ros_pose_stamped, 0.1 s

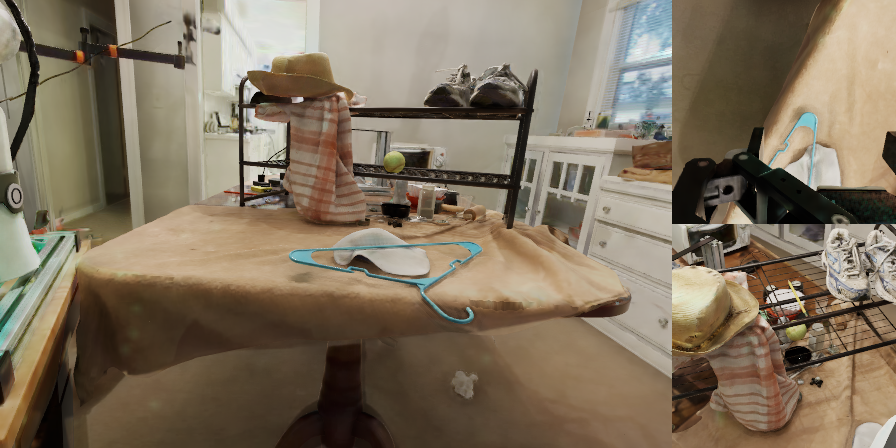R 311 -147 416, -1 5 -100, 6 100 5, 88. Camera 225 -654 241, 44 86 -24, 89 -44 6
pose: {position: {x: 0.3115, y: -0.1473, z: 0.4155}, orientation: {x: -0.031, y: -0.999, z: -0.026, w: 0.003}}
gripper: {position: 0.0884}

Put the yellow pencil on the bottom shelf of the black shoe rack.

pose: {position: {x: 0.3181, y: -0.1422, z: 0.4148}, orientation: {x: -0.027, y: -0.999, z: -0.029, w: -0.002}}
gripper: {position: 0.0489}
